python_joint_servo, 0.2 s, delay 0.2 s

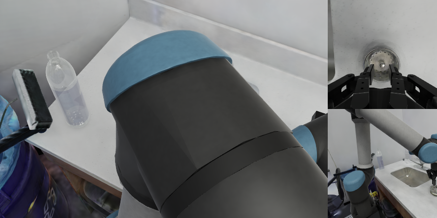R joints -219 -79 123 -134 -90 -40, 444 -189 70, 0 1 -100, 1 -100 -1, 28. Camera 7 14 818, 52 23 -82, 41 -91 1
arm.servo_j([-3.827, -1.374, 2.141, -2.332, -1.566, -0.690])
arm.gripper.move(0.028)

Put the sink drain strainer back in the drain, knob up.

arm.servo_j([-3.830, -1.367, 2.148, -2.345, -1.568, -0.693])
